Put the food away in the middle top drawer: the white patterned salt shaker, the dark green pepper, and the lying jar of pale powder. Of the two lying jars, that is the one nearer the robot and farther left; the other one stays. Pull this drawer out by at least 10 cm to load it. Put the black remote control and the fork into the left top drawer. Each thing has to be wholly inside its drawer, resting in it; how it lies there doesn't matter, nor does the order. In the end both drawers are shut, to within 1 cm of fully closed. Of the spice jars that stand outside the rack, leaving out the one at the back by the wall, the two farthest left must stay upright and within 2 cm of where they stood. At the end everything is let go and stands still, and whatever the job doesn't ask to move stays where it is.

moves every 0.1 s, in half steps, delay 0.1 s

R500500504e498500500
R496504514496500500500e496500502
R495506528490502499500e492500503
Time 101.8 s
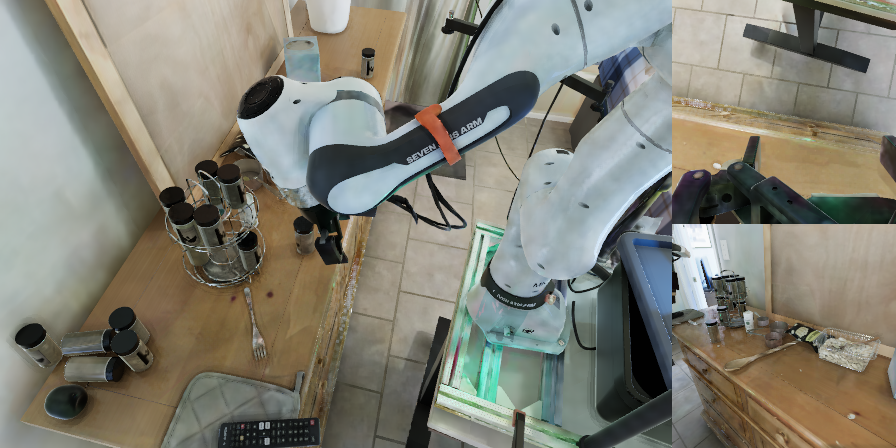C550 R507651373531594512496514401087e599546366

R492512549484502500500e485498506
R487516571476504501500e479498510
R485520587469506504500e472498513
R486524601465506506500e468498518
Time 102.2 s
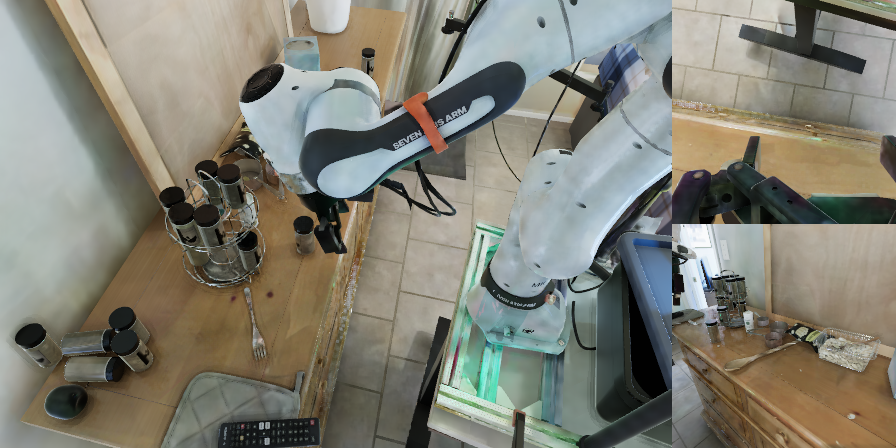C550 R506653384531595502494505400087e596546367

R490526616464506512500e465498522
R495528628462508516500e464498528
R503530641461508520500e466500532
R514530653463510526500e467500538
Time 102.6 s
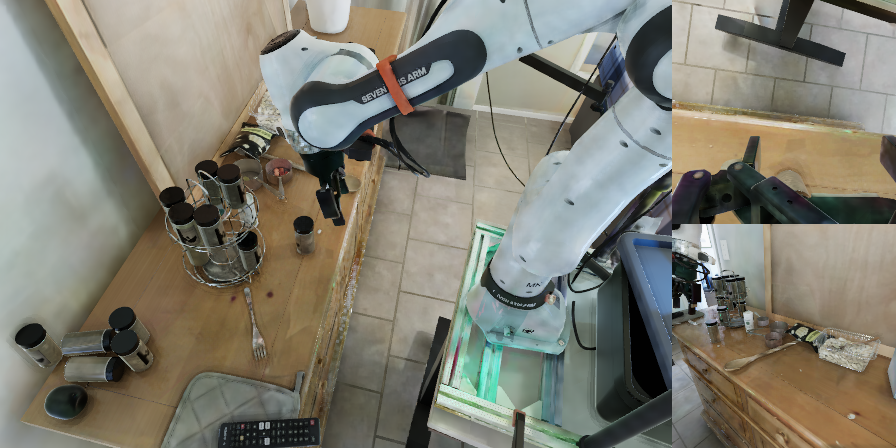C550 R507656401526596487490489401087e593546370

R524530664466510530500e471502543
R540532672472512535500e474502547
R555532676477512538500e480504550
R571532676483514540500e486504551
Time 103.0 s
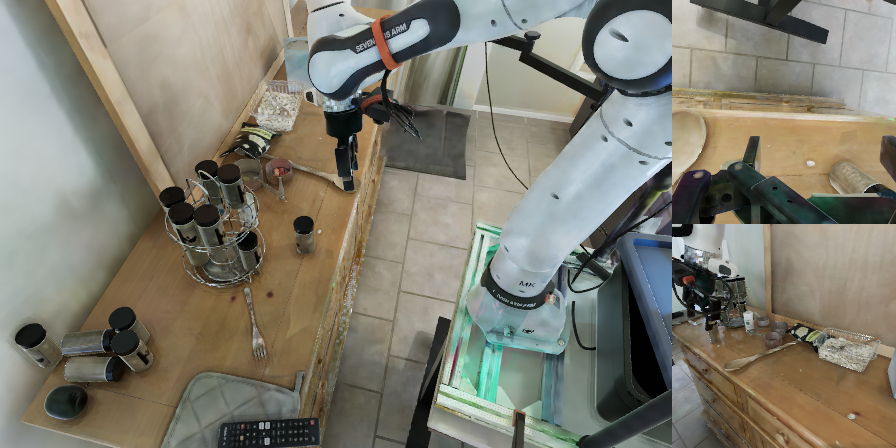C550 R515661431507595470487471405087e589546377

R588532674487514543500e490504551
R602532670493516543500e496506552
R615532663499516540500e502506553
R627530650505516539500e508506549
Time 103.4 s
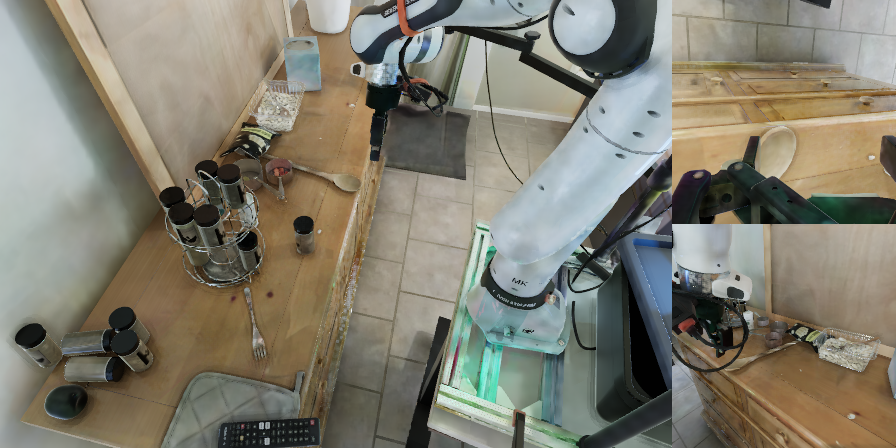C550 R533666457485593467485465408087e589547384

R633530637510516535500e511508546
R635528619514514532500e513506542
R632526605515514526500e516506536
R624522588517512522500e516506532
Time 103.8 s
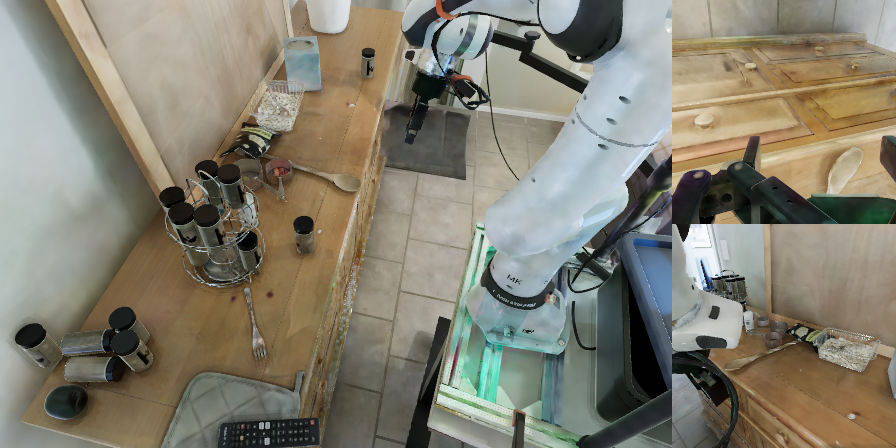C550 R553670473470592473483467407087e591548389

R612520572516512518500e515506528
R594516556514510516500e513506524
R571514543513506512500e510504517
R545510530509504509500e507504513
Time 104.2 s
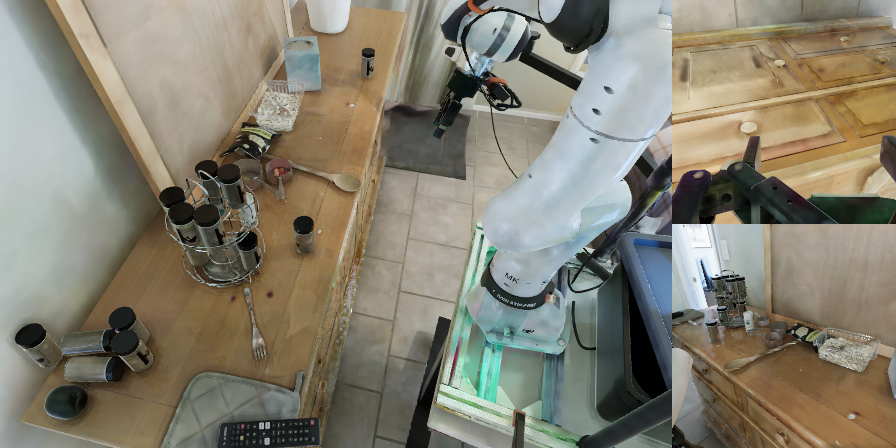C550 R570673481462591481479472406087e594548393

R520506521507502505500e503502508
R504502515505500505500
R499500512
R497500510
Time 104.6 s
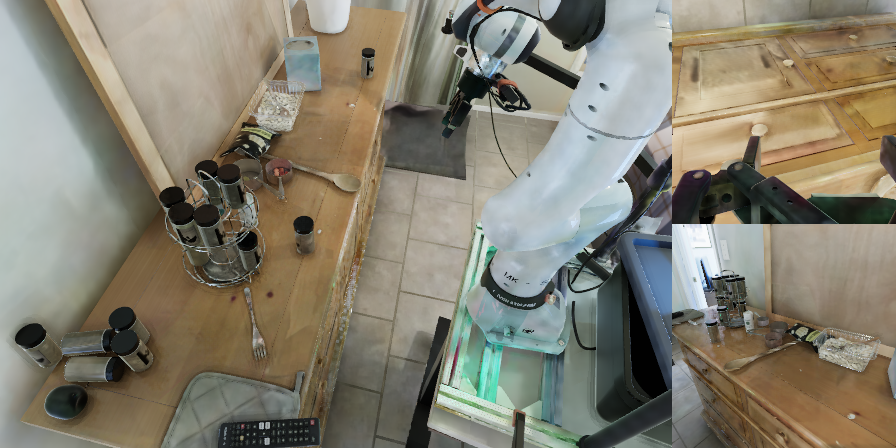C550 R573673483461590483479473406087e594549394

R499500510
R499502508
R499502508
R502502504
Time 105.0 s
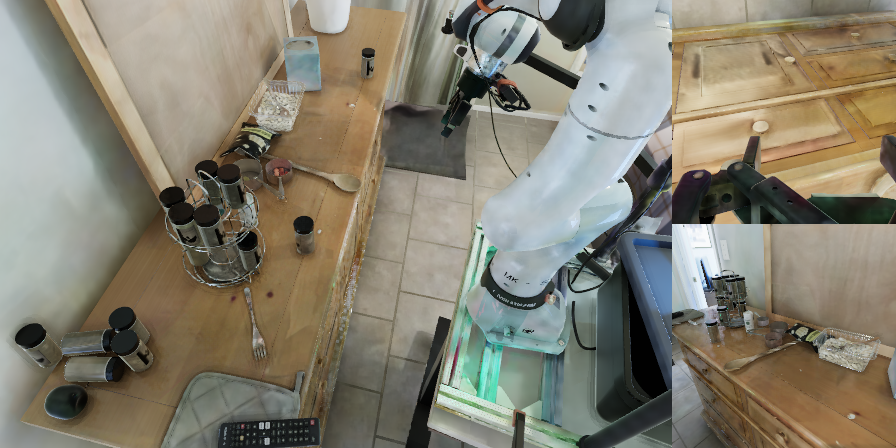C550 R572673484460590484480474406087e594549394

hold
hold
hold
hold
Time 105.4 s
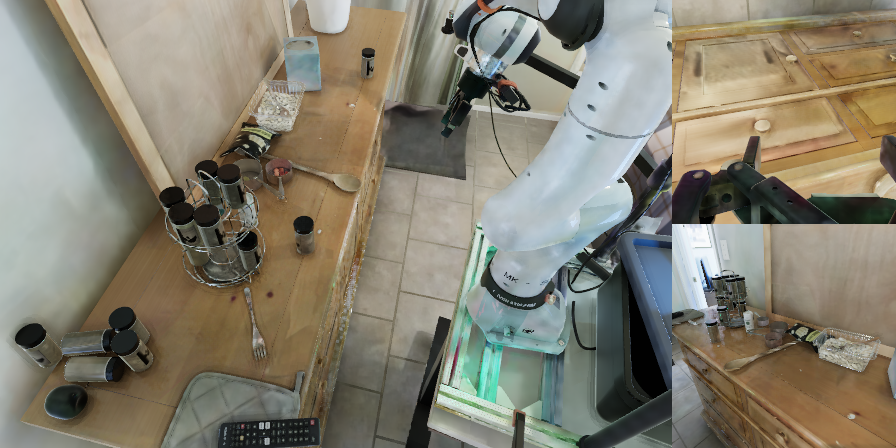C550 R573674484460590484480474406087e594549395

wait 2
R479522504500502502500
R463546510501502506500
R450564512501502508500
R442580511501502508492
R440588511501502508492
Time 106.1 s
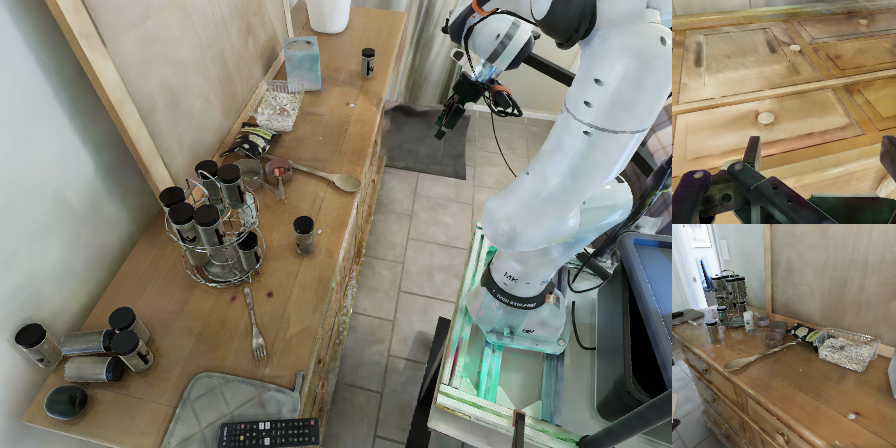C550 R567680486455588486479474406086e592551399

R440584511501502508494
R440582513501500508500
R440578515501500508500
R441574519501500508500
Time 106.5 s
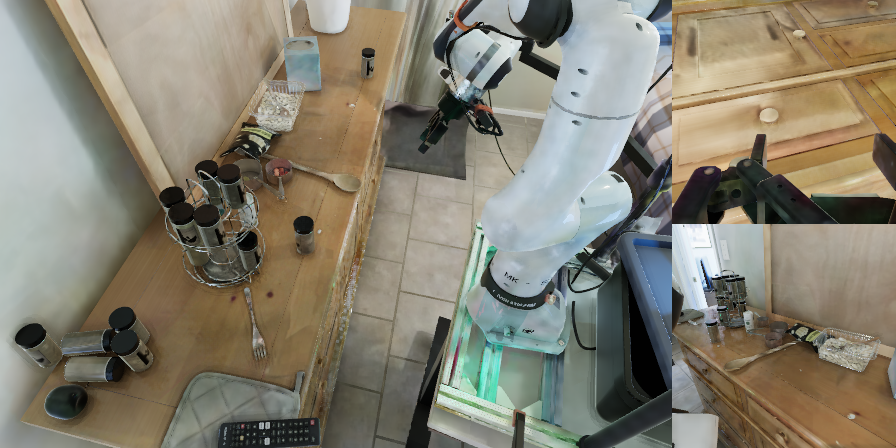C550 R558692487450586487479474406080e588555408

R439576521503502508492
R439578521503502508492
R439576519503500508493
R439578519501500508500
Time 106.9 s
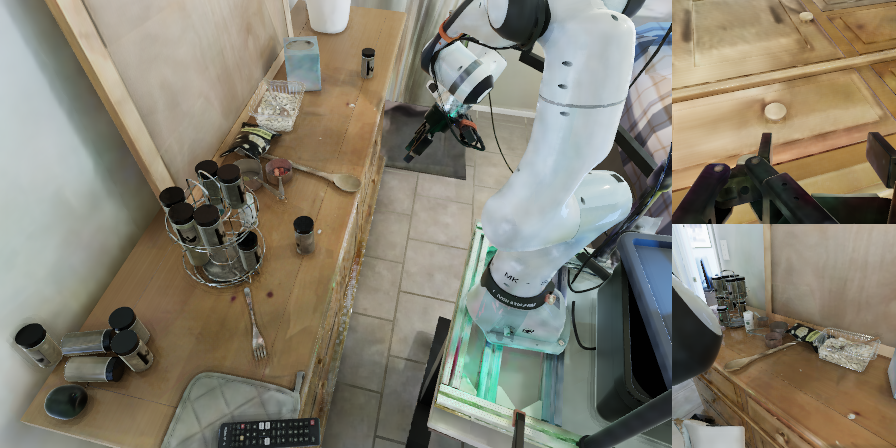C550 R549704490445583490479474406071e583561418

R439580521503500508500
R441578521503500508500
R439580521503500508492
R439580521503502508492
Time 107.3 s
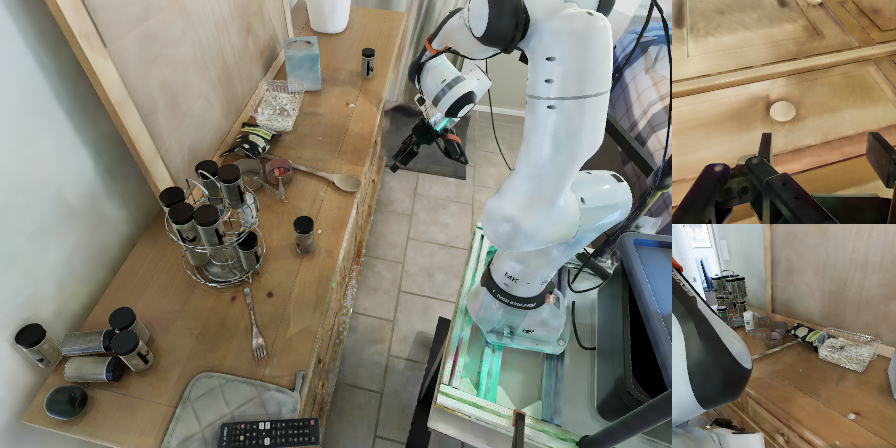C550 R541713492441580491479474406070e580567426

R441578521503502508494
R441578519503502508500
R441580519503502510500
R445574520501500508500
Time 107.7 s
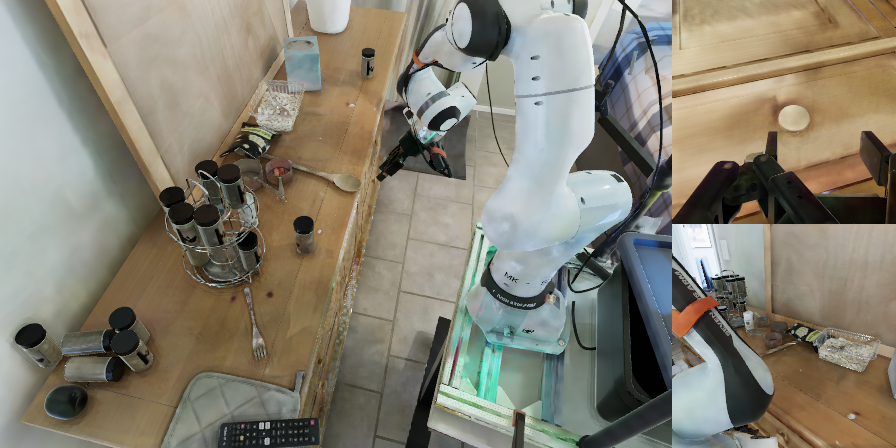C550 R532724494437578493479474406063e576576433

R450566514501500506500
R456556511
R461546507
R467536504
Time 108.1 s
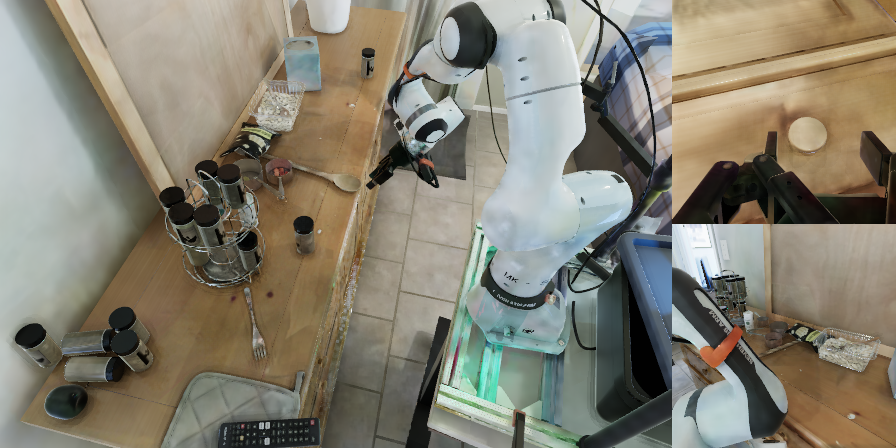C550 R526733495435576493479473406063e574583438

R475526503
R480520502
R482518500
R482518498
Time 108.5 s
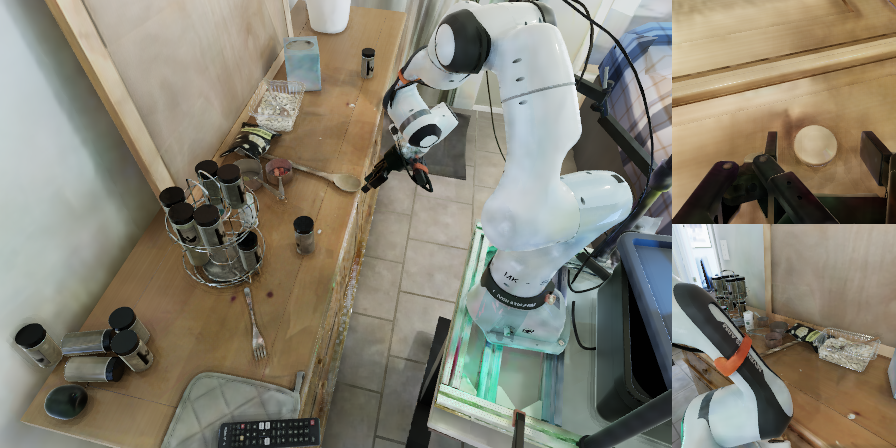C550 R523737496435576493479473406063e573587440

R482518498
R480518496
R482518496
R484514496
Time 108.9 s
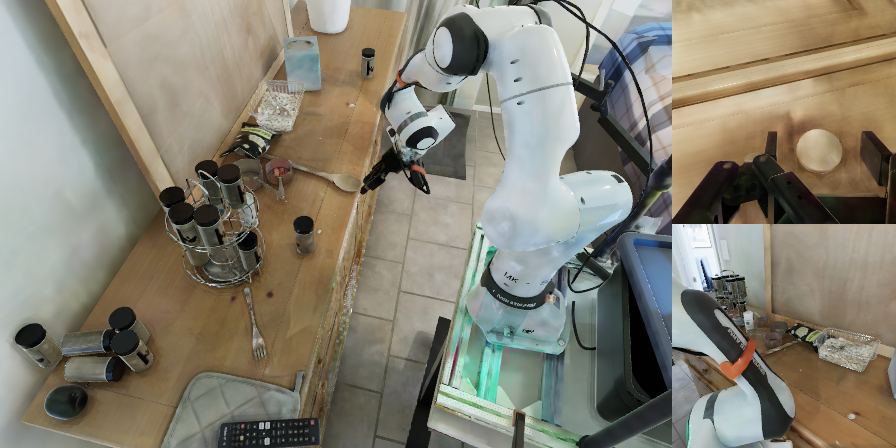C550 R521739496435575494479473406063e573589441

R488510497
R493506495
R493504495
R493504495
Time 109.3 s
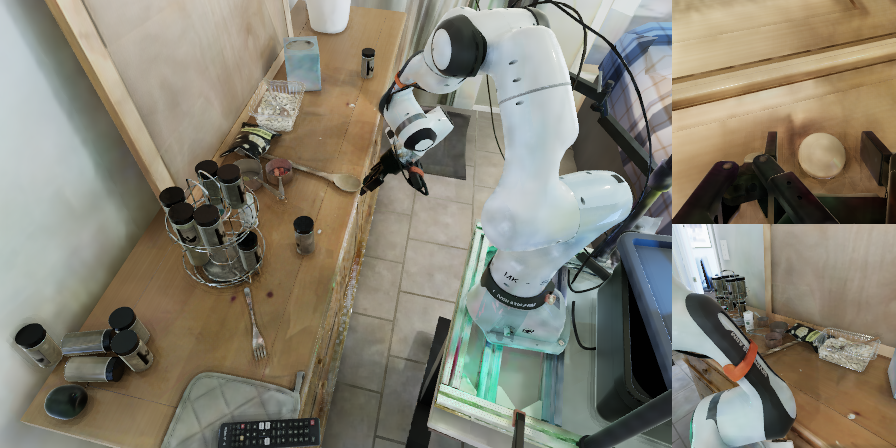C550 R521740496435575494479474406063e572590442

R495504495
R497502496
hold
hold
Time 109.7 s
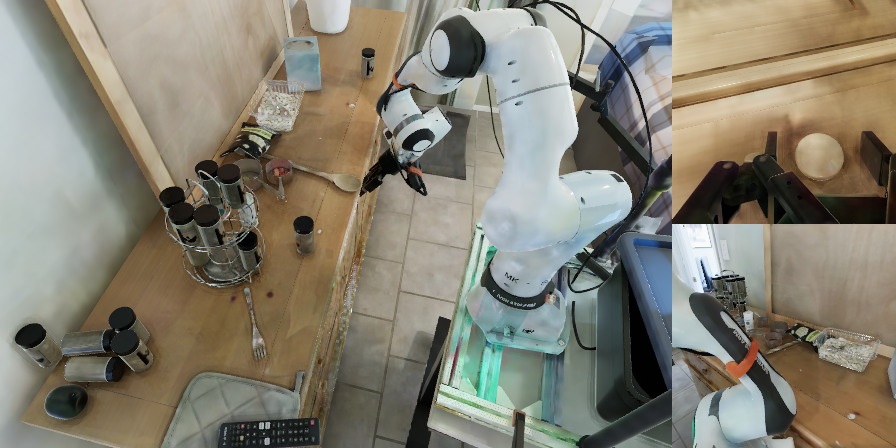C550 R519740495435576493479474406063e571590441

hold
hold
hold
R502500500500500500460
R502500500500500502460
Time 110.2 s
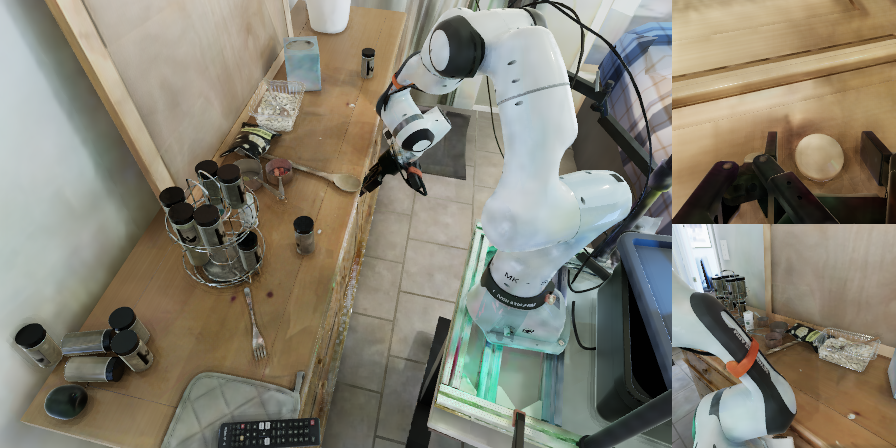C550 R520740495435576494479474406061e571590441

R500500498500500502460
R500500498500500502460
R500500498500500502460
R500498500500500500464
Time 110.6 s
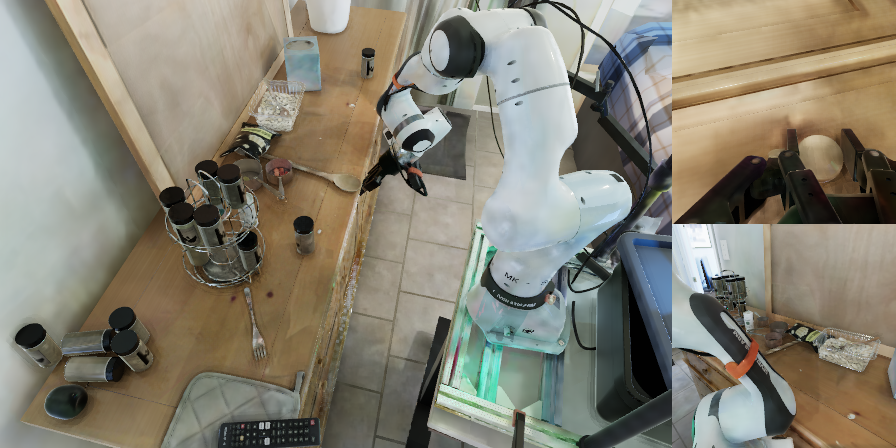C550 R520740495435576494479474406036e571590441

R500498500500500500464
R500498500500500500464
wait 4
R521500496500500496490
R539500493499498492490
R568500486500496486490
R599500480498496480490
R610500477499494478490
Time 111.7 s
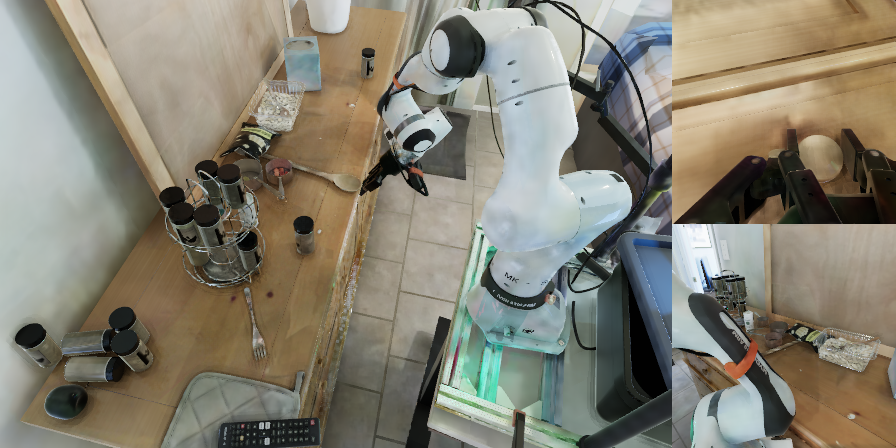C550 R523740494436577493479474406036e572589441

R622500474499494474490
R626500473499494472490
R616500474499494474490
R618500474499494472490
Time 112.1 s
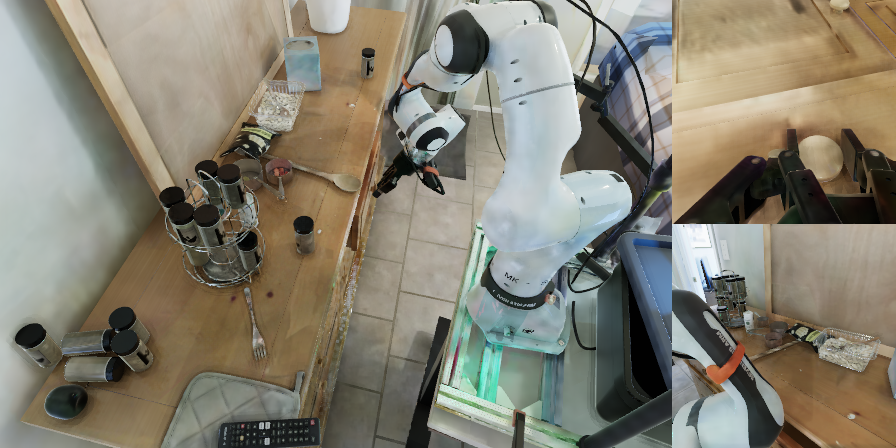C550 R538740491443582491479476405036e574585439

R620500474500494470490
R612502475500494470490
R614502473500494468490
R618502474500494468490
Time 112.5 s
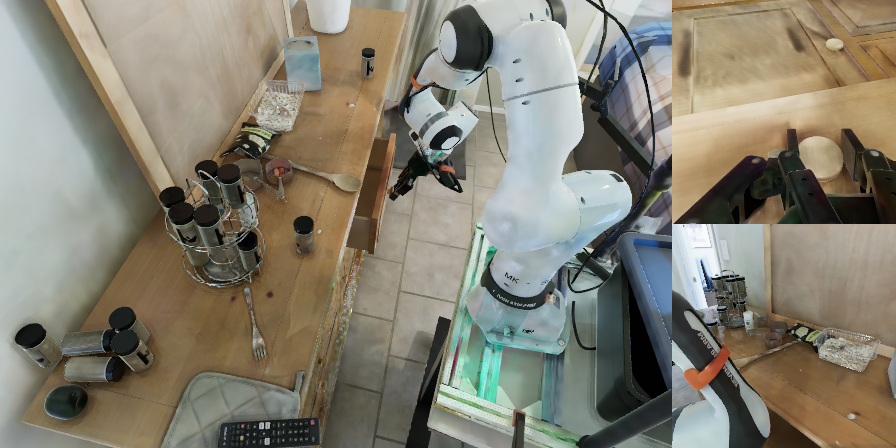C550 R549740489450586490479477405036e575583438

R610502475500494470490
R614502473500494470490
R618502474500494468490
R608502475502494470490
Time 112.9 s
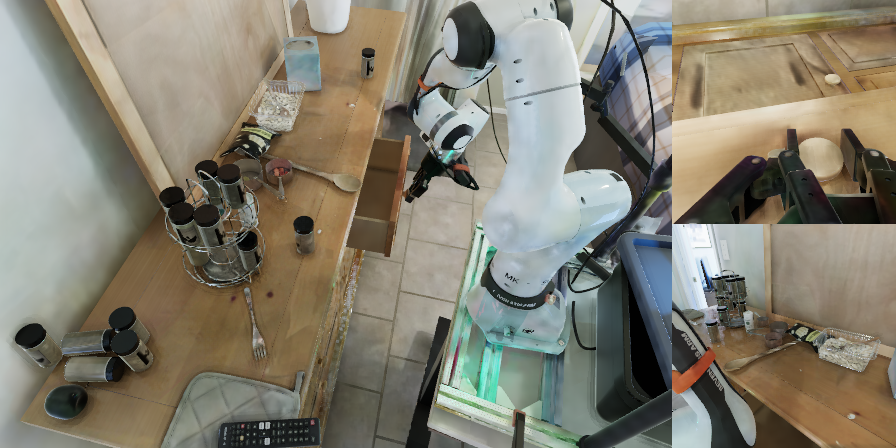C550 R562740486458590489479479405036e576580437

R606502475502494470490
R604502476499494472490
R597502478499494472490
R591502479499494474490
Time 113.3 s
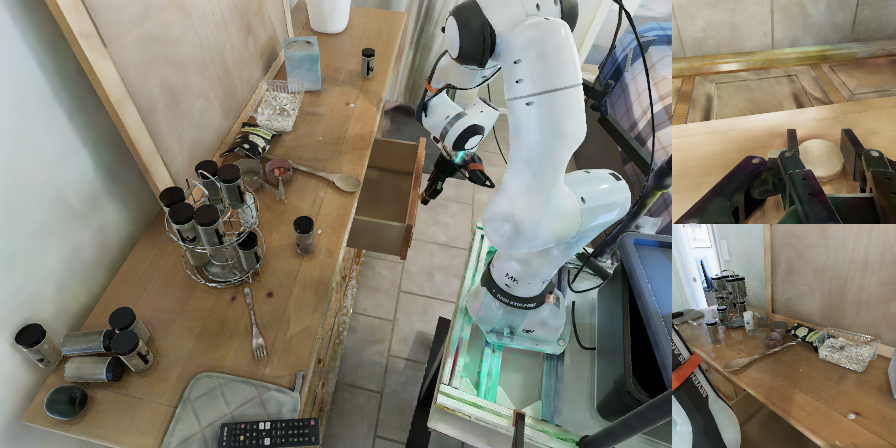C550 R575740483468594488479481404036e576579436

R568502484500496480490
R546504487500496484490
R531504492500498486490
R525504493499498488490
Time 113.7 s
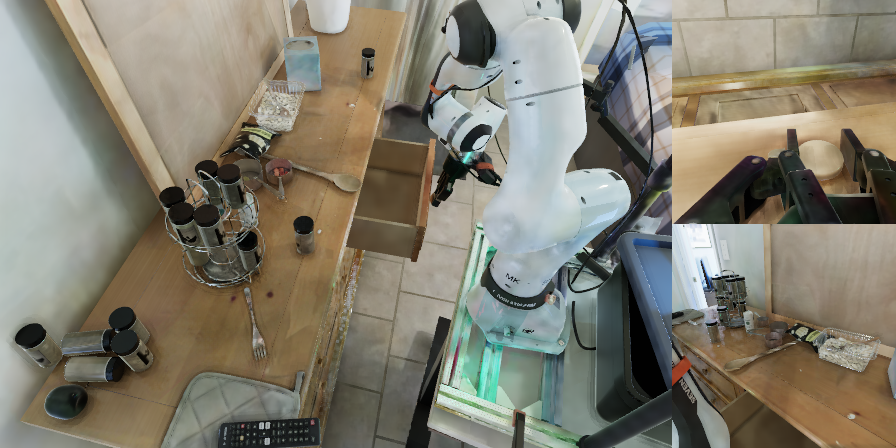C550 R579740483470595488479481404036e577578435

R523504493499498488490
R523504493499498488490
R523504493499498488518
R523504493499498488518
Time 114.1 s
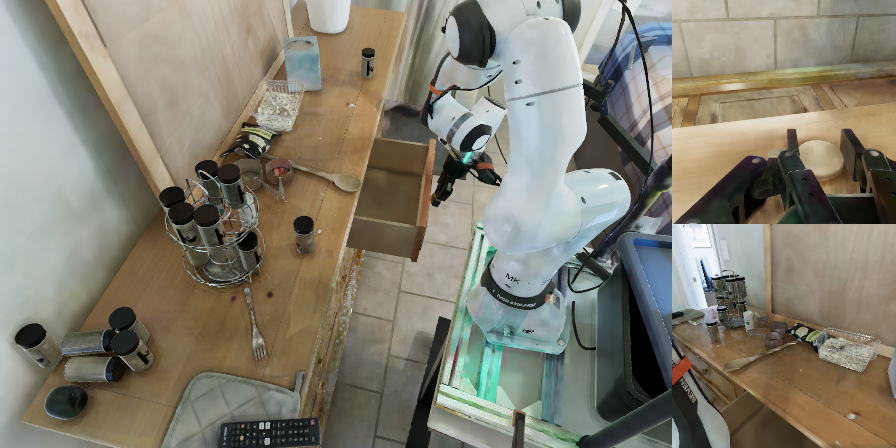C550 R579740483471595488479482404036e577578435

R523504493499498490518
R519502492499498492512
R507500495
hold
